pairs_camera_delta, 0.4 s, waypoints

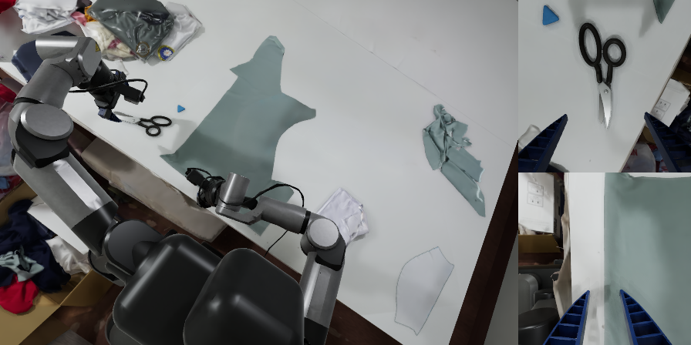R -210 66 975, -49 -3 87, 57 -77 29, 39. L -478 -233 904, -4 26 96, -21 94 -26, 101. Camera 1019, 18 -23 -96

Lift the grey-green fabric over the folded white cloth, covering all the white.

R: position x=-5 y=+7 z=+23 rotation rx=-0.3 ry=-0.1 rz=+0.0 grip=-4 | L: position x=+0 y=+0 z=+0 grip=+1
